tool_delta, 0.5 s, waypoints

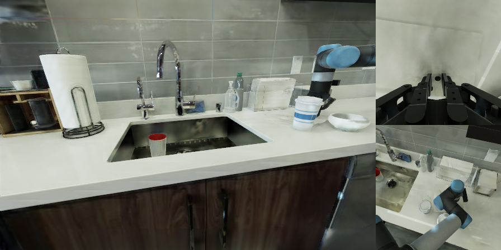R 621 216 728, 0 100 0, 53 0 -85, 18. Camera 239, -1 33 94, 100 4 0

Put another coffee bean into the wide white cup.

R502501501500500500482
